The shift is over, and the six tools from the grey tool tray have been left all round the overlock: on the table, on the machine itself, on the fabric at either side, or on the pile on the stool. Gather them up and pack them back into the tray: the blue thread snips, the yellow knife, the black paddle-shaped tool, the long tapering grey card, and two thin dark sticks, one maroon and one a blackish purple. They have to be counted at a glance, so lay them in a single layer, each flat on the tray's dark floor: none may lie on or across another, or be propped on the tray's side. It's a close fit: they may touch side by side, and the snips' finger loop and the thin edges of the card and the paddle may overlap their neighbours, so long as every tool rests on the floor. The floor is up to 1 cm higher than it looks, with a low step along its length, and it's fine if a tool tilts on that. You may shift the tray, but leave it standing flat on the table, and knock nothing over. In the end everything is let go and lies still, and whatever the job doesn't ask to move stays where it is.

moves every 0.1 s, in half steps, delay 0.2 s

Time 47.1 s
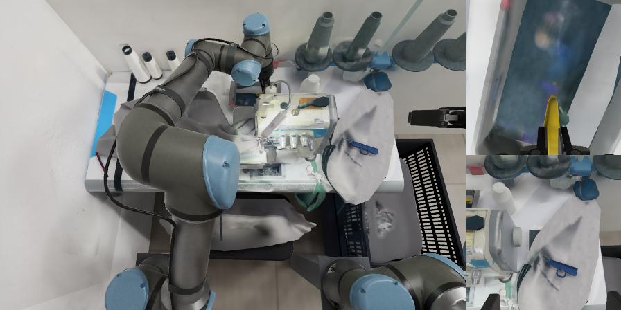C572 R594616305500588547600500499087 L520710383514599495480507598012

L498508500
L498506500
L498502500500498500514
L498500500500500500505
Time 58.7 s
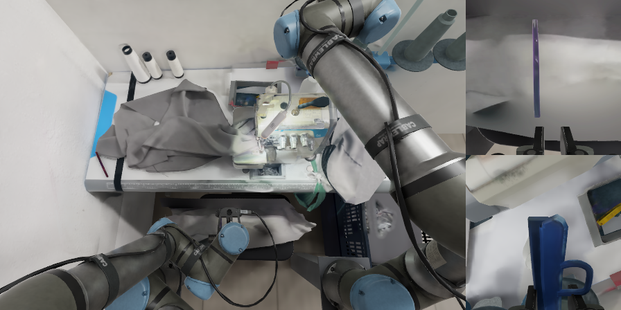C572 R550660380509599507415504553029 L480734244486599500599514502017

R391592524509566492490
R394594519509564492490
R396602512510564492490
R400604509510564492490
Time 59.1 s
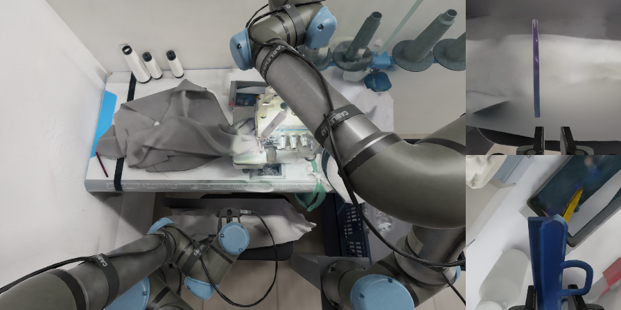C572 R530675385517598506444504583029 L480734244486599500599514502017

R411598505511550494490
R419590505507534496490
R441568502504514499490
R455552501
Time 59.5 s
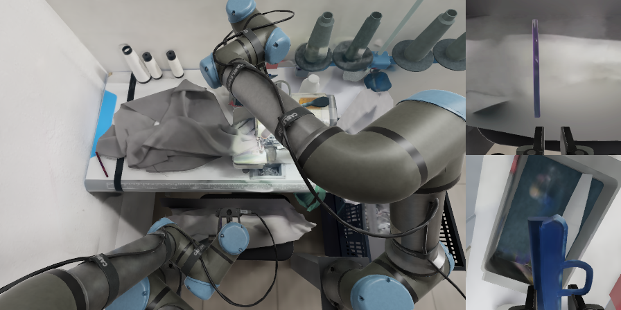C572 R515690386523597506471501596029 L480734244486599500599514502017

R478524501
R490512500
R498502500
hold
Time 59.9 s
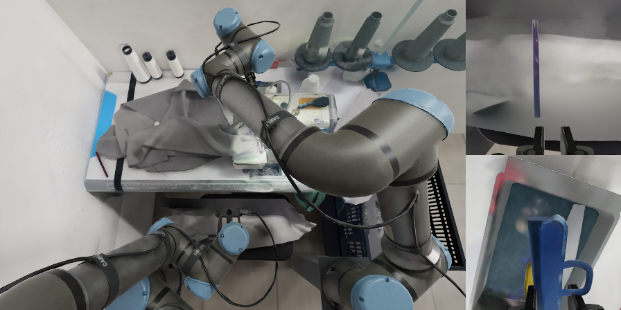C572 R508698386523597506476500597029 L480734244486599500599514502017

hold
R510510498
R518516496
R509530496
R492536500
R484538501
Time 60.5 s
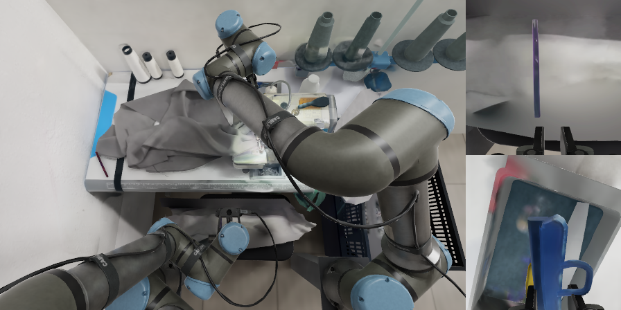C572 R510701386523597506476500597029 L480734244486599500599514502017

R488540501
R494532499
R496530501
R498522498
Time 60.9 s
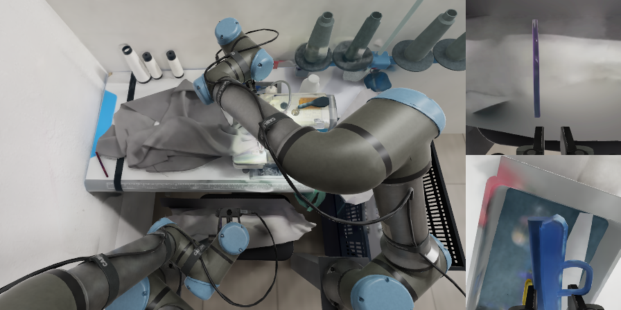C572 R507708386523597506476500597029 L480734244486599500599514502017

R500516500
R500508498
R500506500
R500502500500500500514
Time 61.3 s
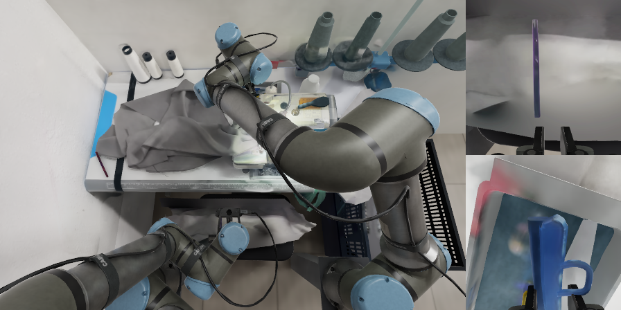C572 R507710386523597506476500597029 L480734244486599500599514502017

hold
hold
hold
R500500500500500500491
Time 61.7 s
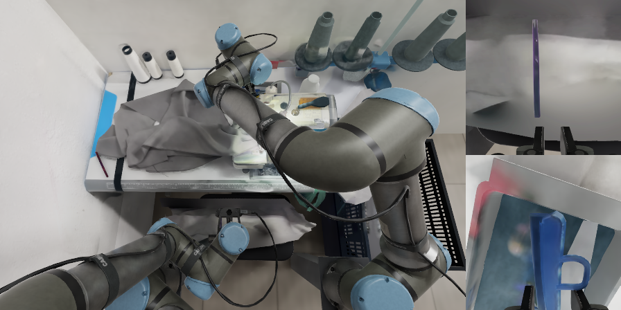C572 R507711386523597506476500597039 L480734244486599500599514502017

R500500498500500500491
R500486498500500500491
R500470500
R507448503
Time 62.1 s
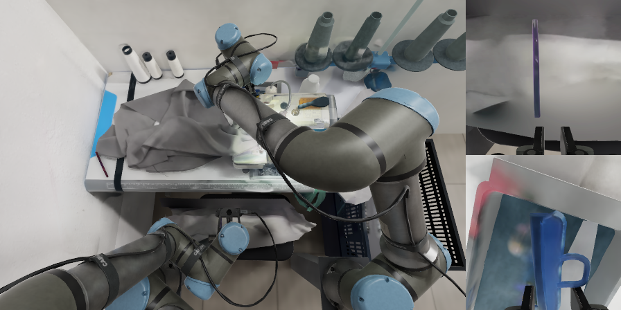C572 R507711386523597506476500597034 L480734244486599500599514502017

R512436508501502504500
R528414508501504506500
R539396510500506508500
R556380502500506508500
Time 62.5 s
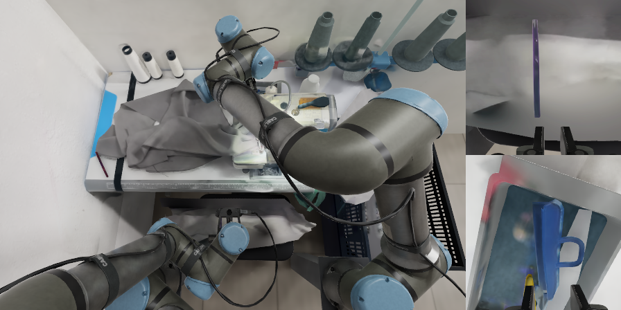C572 R509701387522597506477500597034 L480734244486599500599514502017

R562378495500506508500
R571382477500506510500
R572388464498506511500
R576396447498506511500
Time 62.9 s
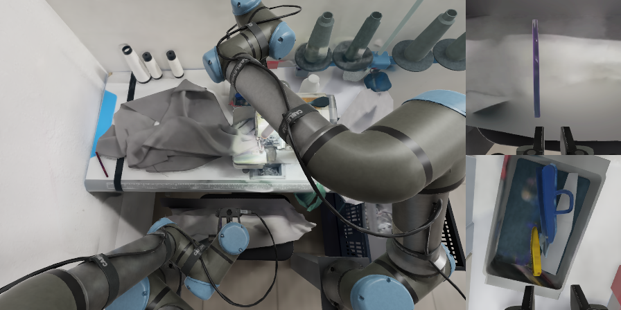C572 R520681386517598505480499598034 L480734244486599500599514502017

R576404436498506509500
R579416420500506508500 L495512515
R577424414500506508500 L488522529
R578434405498506509500 L478540550
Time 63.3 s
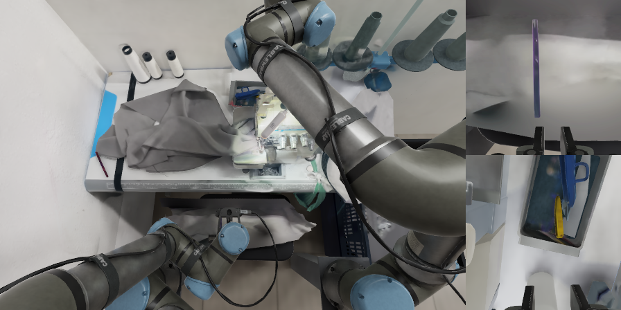C572 R531666377512599503484499599034 L480735244486599500599514502017

R576436406498506511500 L473550557
R577442401498506511500 L473554555
R577440401500506508500 L479550545
R573446411497506507500 L485540534
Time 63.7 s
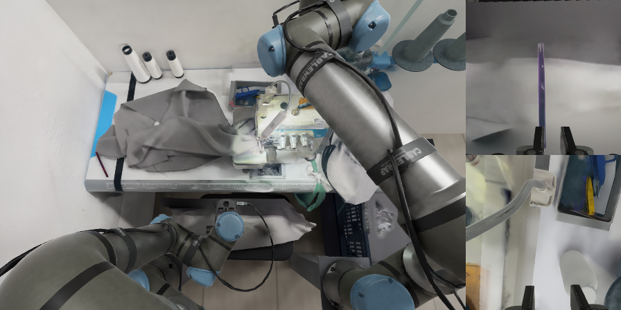C572 R547653358505600501488499599034 L476743254487599500599513502017

R566452418497504507500 L487536527500498502500
R550464440499504506500 L489528517
R539472453 L492526510
R520484477 L497516503
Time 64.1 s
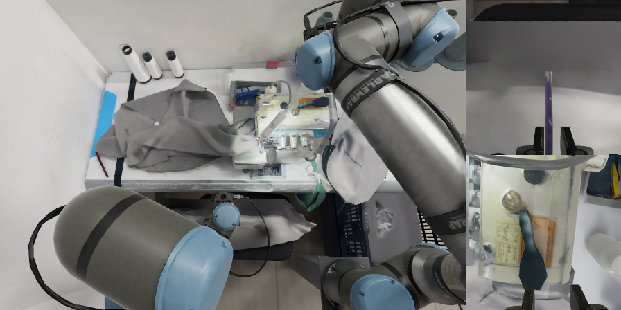C572 R559644343501600500491500600034 L474749259486599500599514503017

R510492488 L498508500
hold
hold
hold
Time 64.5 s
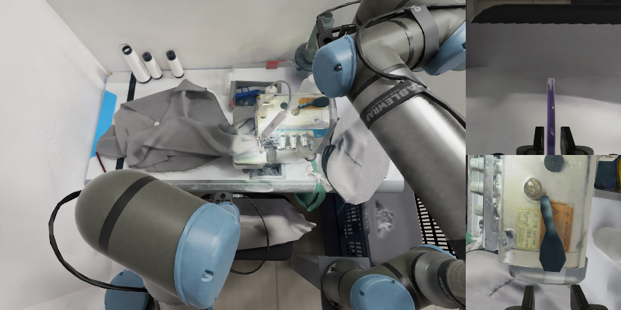C572 R561643340501600500492500600034 L473751260486599500599514503017

hold
L500502500
L500504500
L498506500
L498506500
L498504500
L500504500
L498504500
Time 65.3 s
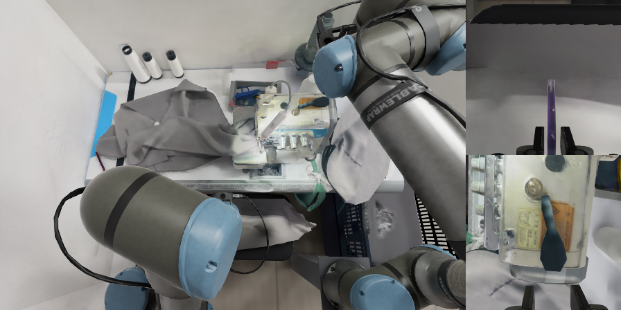C572 R561642340501600500492500600034 L473752260486599500599514503017

L498506500
hold
hold
hold
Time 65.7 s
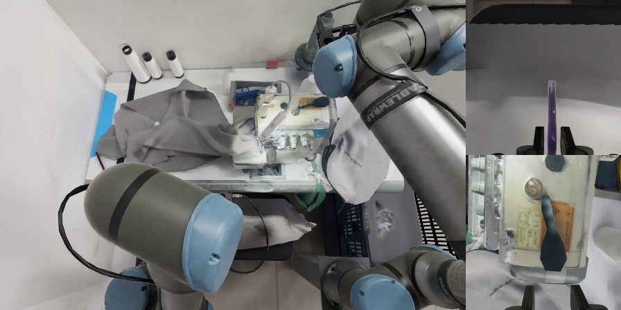C572 R561642340501600500492500600034 L473753260486599500599514503017

hold
hold
L500500500500500500483
L500500500500500500483
L500500500500500500484
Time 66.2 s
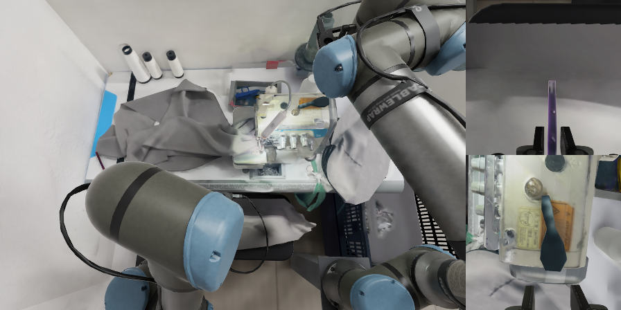C572 R561642340501600500492500600034 L473753260486599500599514503015

L500500498500500500493
L500500498500500500493
L500500500500500500493
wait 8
L502482500
L504466499
L502436508
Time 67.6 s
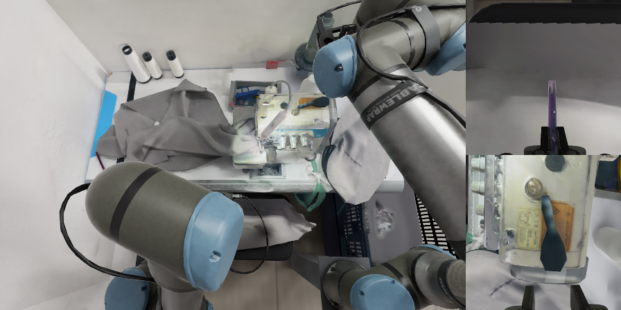C572 R561642340501600500492500600034 L473753260486599500599514503007

L494422511
L484394528500492498493
L478382540500484498493
L473372557501466496493
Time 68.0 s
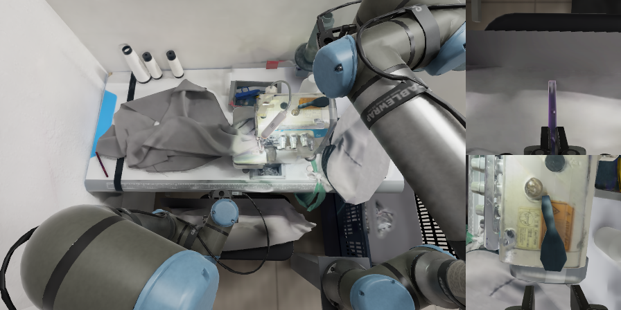C572 R561642340501600500492500600034 L472740261486599499599514504007

L473374563503452497493
L473380575503442497493
L475384581502442498493
L477392591501444496493
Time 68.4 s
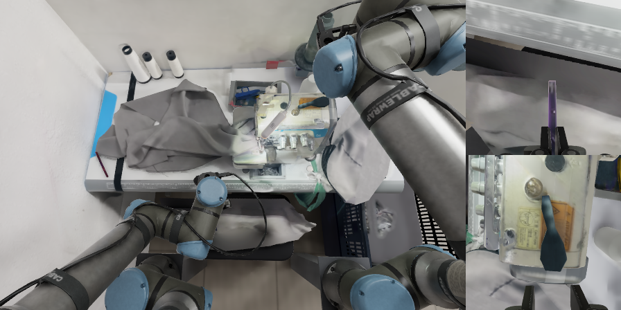C572 R561642340501600500492500600034 L467717272488599497595513530007

L478396597502444498493
L482406606500442498493
L485412612498442500493
L491424619498442498493
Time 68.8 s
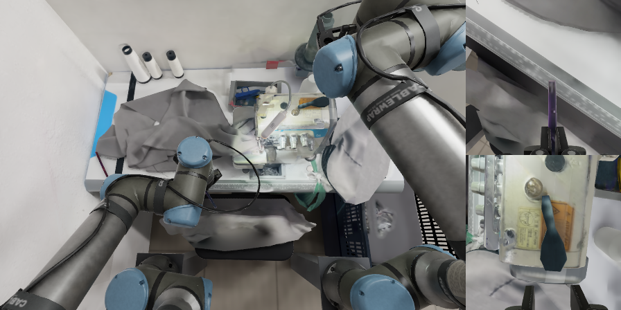C572 R561642340501600500492500600034 L463700287491599494581511557007

L496430624498444500493
L504444630498442500493
L510452633498442502493
L521468635498442502493
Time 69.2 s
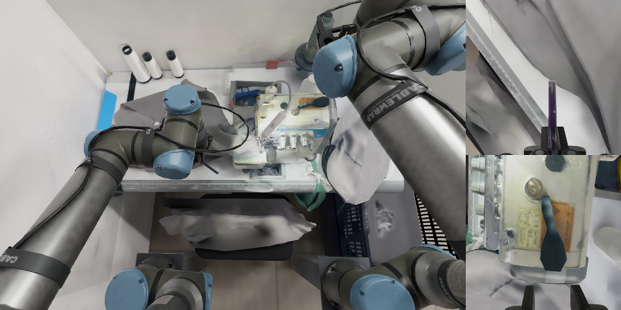C572 R561642340501600500492500600034 L462686309494599489556512582007

L529476635497444503493
L543492634496464501493
L555502631498484500493
L571520622
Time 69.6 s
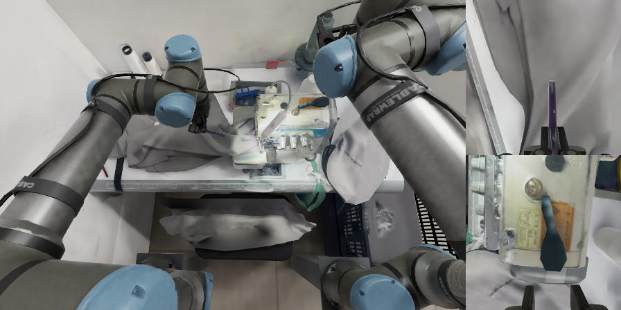C572 R561642340501600500492500600034 L466680336497599486521515597007

L580530614
L593542599
L600548591
L608556575
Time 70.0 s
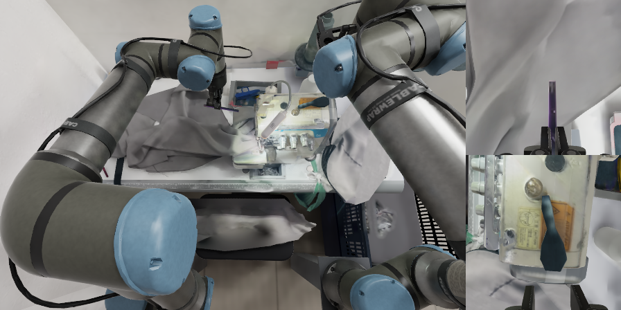C572 R561642340501600500492500600034 L478683355497599486520515597007

L613560568
L608558552
L600554544
L574540529
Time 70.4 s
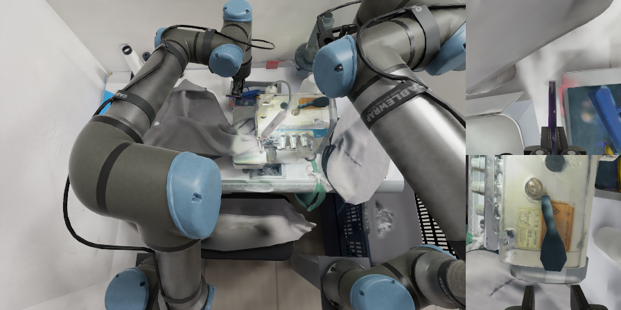C572 R561642340501600500492500600034 L499694370497599486520515597007

L556532521
L527516511
L513508503
hold
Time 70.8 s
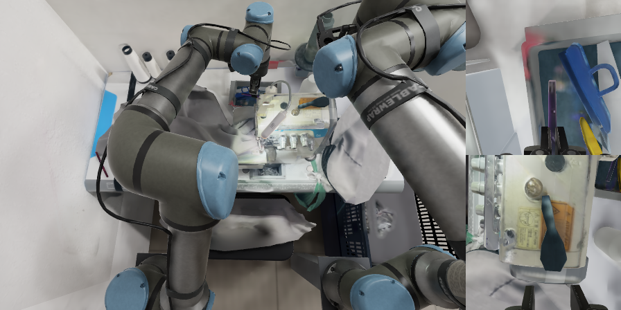C572 R561642340501600500492500600034 L509700375497599486520515597007

hold
L504520499500502498493
L506538499
L504550499498504498493
L502548500
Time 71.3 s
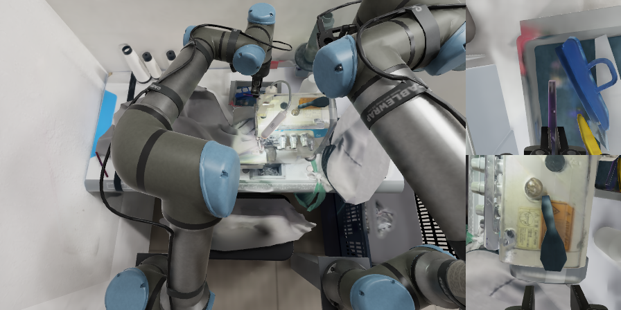C572 R561642340501600500492500600034 L510702375497599486521515597007

L502540500
L502532502
L502522500
L502518500
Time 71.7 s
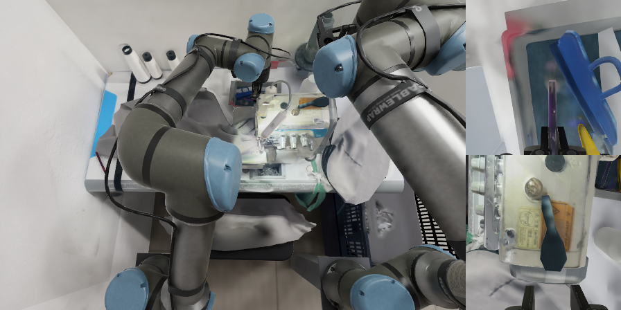C572 R561642340501600500492500600034 L511710375497599485522515596007

L502510498
L502506498
L502502498500502500514
L500500500500502500505
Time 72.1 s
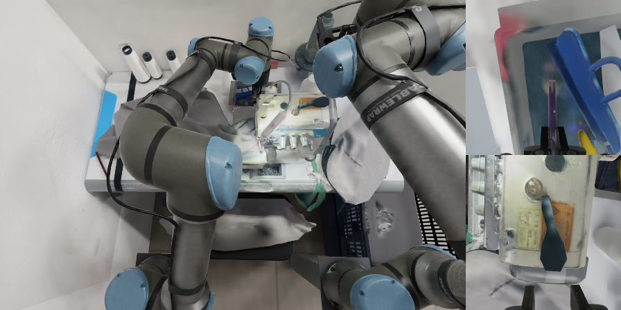C572 R561642340501600500492500600034 L511712375497599485522515596007

L500500500500502500505
L500500500500500500495
hold
hold
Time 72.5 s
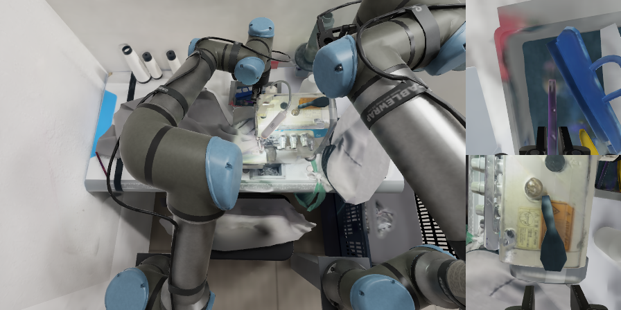C572 R561642340501600500492500600034 L511712375497599485523516596012

hold
L500484500
L500468500
L491456498
L483452498
L453454490502484502506
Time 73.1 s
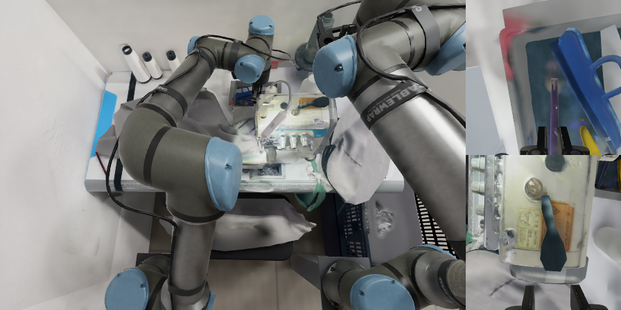C572 R561642340501600500492500600034 L511710375497599484523516596012

L431456482505470505506
L400456471506452507505
L387452467508448509500
L374454464508442507500
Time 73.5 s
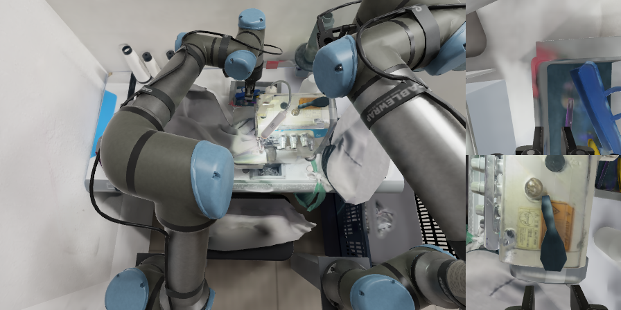C572 R561642340501600500492500600034 L502702372497599486511515598018

L373458462508442507500
L371464460508442507500
L373466460508442507500
L370472459510442506500
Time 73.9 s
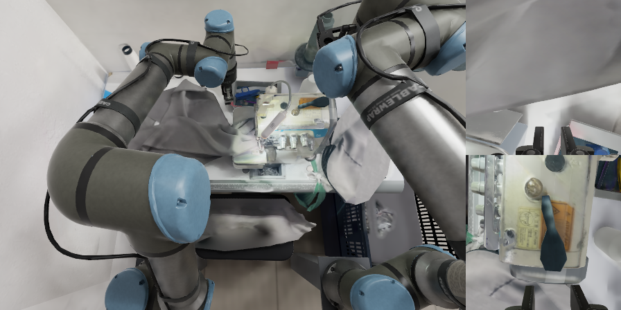C572 R561642340501600500492500600034 L477694364497599489471510595017

L370474457509442504500
L371484454507442505500
L371486454507442505500
L371496452507442505500
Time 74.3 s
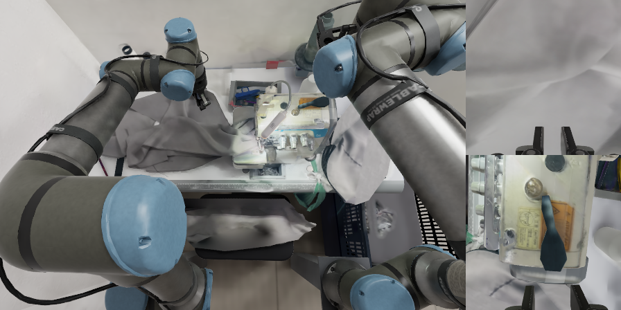C572 R561642340501600500492500600034 L457690358497600493443504582017

L371500450509442504500
L373508452509442502500
L373512452509442502500
L371516452508442500500
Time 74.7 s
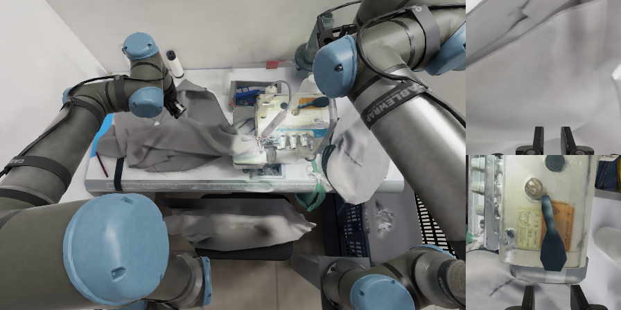C572 R561642340501600500492500600034 L434690349496600496417499556017

L373518452508442500500
L371520454508440500500
L372520456506440501500
R484510499500500490500 L370518459508440500500
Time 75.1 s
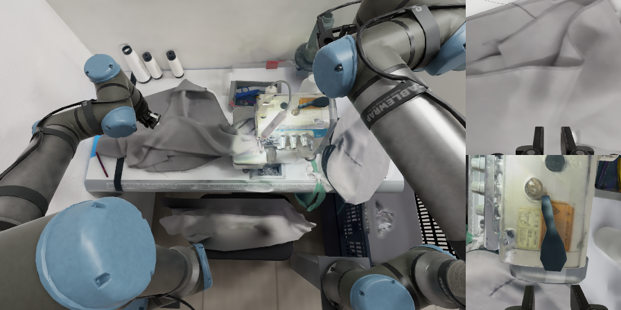C572 R561642340501600500492500600034 L408694339497600500402497518017

R467520499501502477500 L371516460508442498500
R453536498502502463500 L371512460508442498500
R453546498503502458500 L369510463508442498500
R460548496502500463500 L380508467506448499500
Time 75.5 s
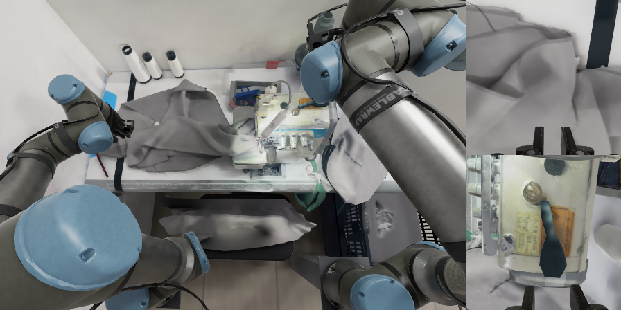C572 R557645340512599501493500600034 L384697332497600503402497481017

R469542497501500469500 L391508470506452499500
R485534497500500480500 L422504478505466497500
R496530499499500488500 L439502484506474499500
R502520498 L470500494502488500500
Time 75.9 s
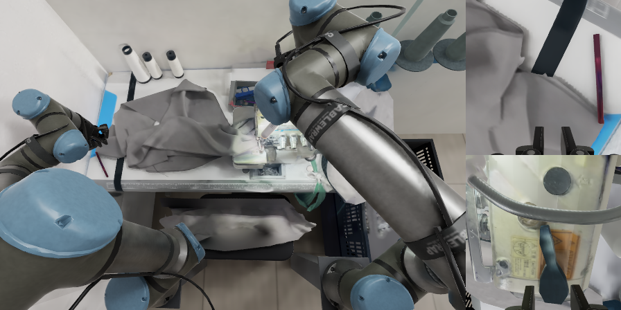C572 R551652340532595503493499600034 L364698326496600506412499452017

R500510500 L487500497500494500500
hold
hold
hold
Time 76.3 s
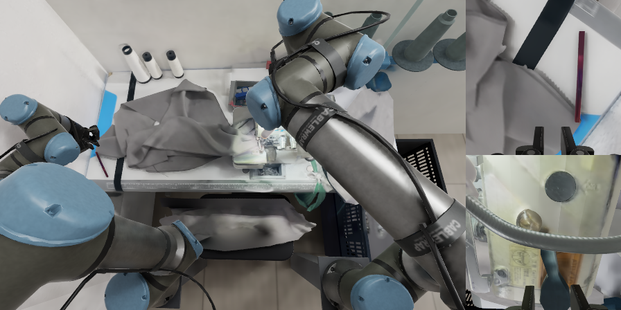C572 R551654339534594503493500600034 L361698325496600506415500447017

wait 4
R500502500
R500504500
R502506500
R502508500
R502506500
R502506500
R504506499
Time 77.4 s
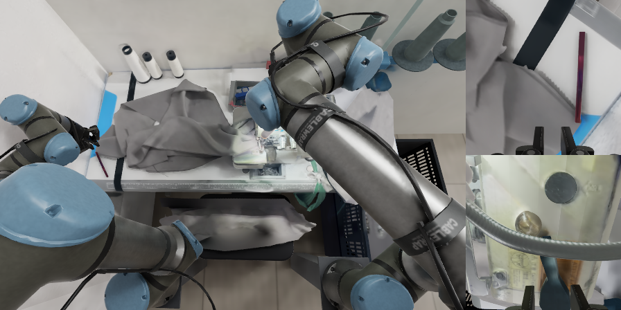C572 R551655340534594503493500600034 L361698325496600506415500447017

R504508499
R504506499
R504506499
R504506499
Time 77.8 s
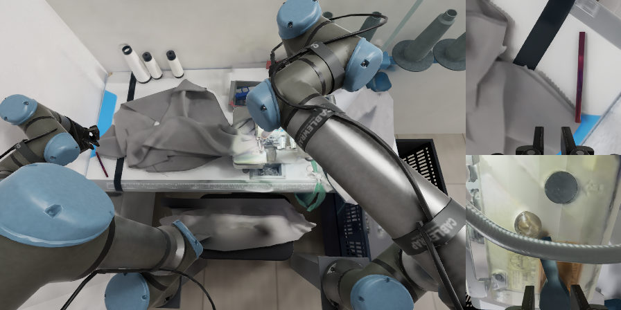C572 R551656340534594503493500600034 L361698325496600506415500447017

R504506499
R502506500
R502504500
R502504500
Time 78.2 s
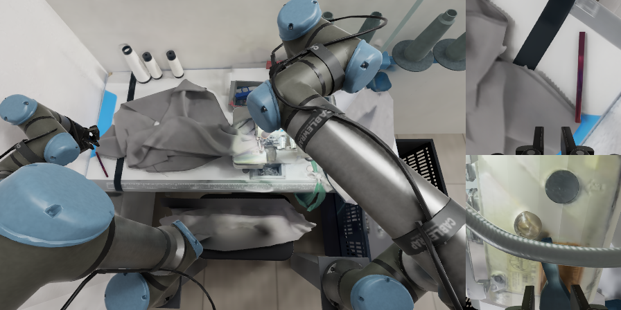C572 R552657340534594503493500600034 L361698325496600506415500447017

R504504499
R504506499
R502504500
R500504500
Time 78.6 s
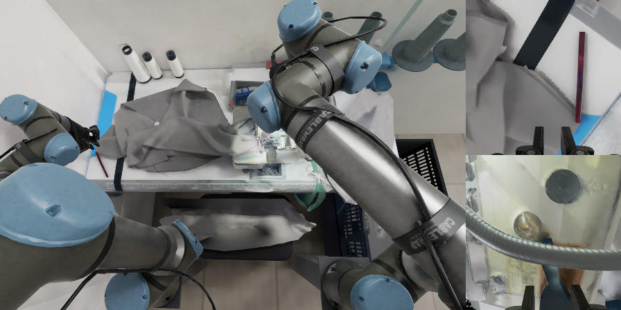C572 R552658340534594502493500600034 L361698325496600506415500447017

R502502500
R502504500
R502504500
hold
R502504500
